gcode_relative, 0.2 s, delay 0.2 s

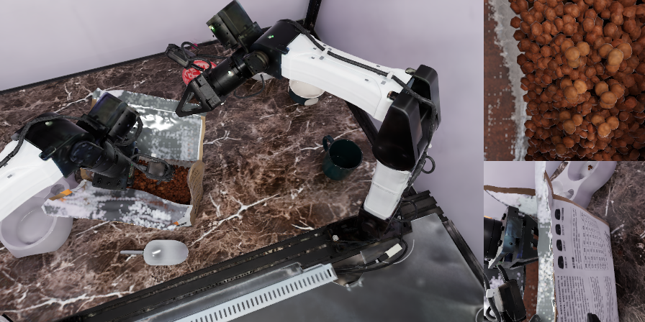R 321 -47 260, -4 85 -52, 65 -38 -66, 31. L 269 102 164, 22 -11 -97, -86 44 -25, 28. Camera -72 -34 790, 41 -15 -90, -32 -95 1

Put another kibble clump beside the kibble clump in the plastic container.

T2 G91 G1 X1.2 Y-0.1 Z-3.9
